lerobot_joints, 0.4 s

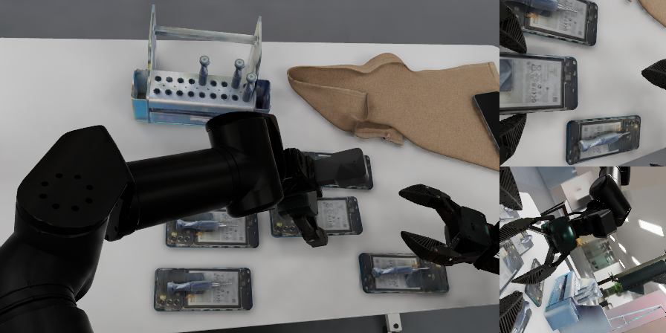R joints 3 -38 12 -83 -49 -1 68, 395 -168 131, 33 94 2, 87 -30 -40, 94. L joints -77 23 -105 -87 54 32 -24, 414 -79 32, -4 -56 -83, -100 0 5, 74. Camera 152 207 889, 38 -16 -91, -6 -99 15
{"right_j1.pos": 2.6, "right_j2.pos": -38.4, "right_j3.pos": 12.1, "right_j4.pos": -82.7, "right_j5.pos": -49.4, "right_j6.pos": -0.5, "right_j7.pos": 67.5, "right_grip.pos": 100, "left_j1.pos": -77.3, "left_j2.pos": 22.9, "left_j3.pos": -104.9, "left_j4.pos": -86.5, "left_j5.pos": 53.7, "left_j6.pos": 31.5, "left_j7.pos": -24.4, "left_grip.pos": 78}

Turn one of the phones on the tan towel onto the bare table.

{"right_j1.pos": 1.8, "right_j2.pos": -38.8, "right_j3.pos": 12.5, "right_j4.pos": -82.2, "right_j5.pos": -48.3, "right_j6.pos": -0.9, "right_j7.pos": 68.1, "right_grip.pos": 100, "left_j1.pos": -77.0, "left_j2.pos": 20.8, "left_j3.pos": -104.5, "left_j4.pos": -87.0, "left_j5.pos": 50.7, "left_j6.pos": 35.7, "left_j7.pos": -23.5, "left_grip.pos": 59}
